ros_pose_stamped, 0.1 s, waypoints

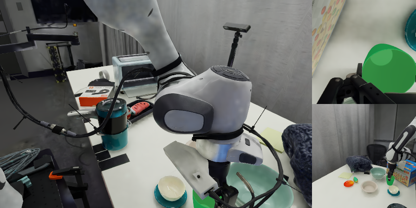R 499 -212 69, 0 0 -100, 0 100 0, 77. Camera 237 -435 519, 40 78 -47, 89 -45 0
pose: {position: {x: 0.4992, y: -0.2123, z: 0.0686}, orientation: {x: 0.001, y: 1.000, z: -0.001, w: 0.001}}
gripper: {position: 0.0767}

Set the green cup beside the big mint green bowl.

pose: {position: {x: 0.5005, y: -0.2127, z: 0.0712}, orientation: {x: 0.001, y: 1.000, z: -0.002, w: 0.001}}
gripper: {position: 0.0882}
